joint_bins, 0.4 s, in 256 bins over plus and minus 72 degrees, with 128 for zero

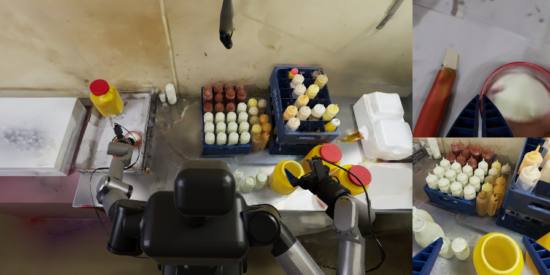R joints 62 -49 -71 -129 56 -57 43, 243 -421 401, 76 29 -59, 38 -92 3, 102. L joints -36 38 -17 -43 -155 -35 -121, 541 475 40, 57 26 -78, 42 -91 0, 4. Camera -106 -34 1343, 46 0 -89, 0 -100 0

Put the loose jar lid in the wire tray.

128 128 128 128 128 128 128 255 128 127 128 130 127 129 128 61
